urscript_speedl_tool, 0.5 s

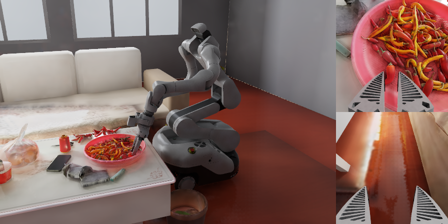R -266 1021 2179, -48 86 -18, -37 -2 93, 119. L -199 799 1526, -36 93 -8, -20 0 98, 35. Base. Camera 836, 0 34 94, 100 0 0

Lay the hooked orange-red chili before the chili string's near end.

speedl(in_tool([0.000, 0.000, 0.000, 0.00, 0.00, 0.00]), a=5) # right
rq_move(2) # right
speedl(in_tool([0.002, 0.000, 0.031, 0.00, 0.00, 0.00]), a=5) # left
rq_move(179) # left
set_base([0.000, 0.000, 0.000])
